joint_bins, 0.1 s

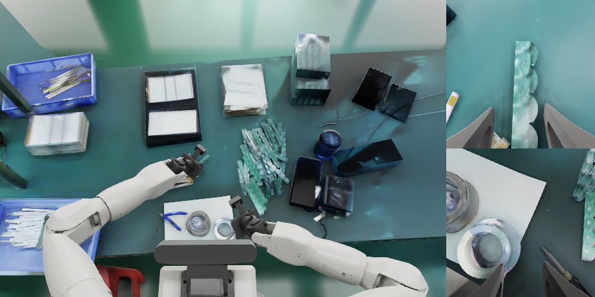R joints -26 -57 66 129 -87 -40 -51, 390 -94 123, 44 27 -86, 50 -86 -2, 35. L joints 56 37 -89 -78 67 31 -7, 674 80 18, 48 -33 -81, -66 -74 -8, 45. Camera 32 -32 1368, 47 0 -88, -1 -100 0

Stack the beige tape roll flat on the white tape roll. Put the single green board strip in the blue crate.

128 126 128 129 127 128 128 102 128 128 128 128 128 128 128 130
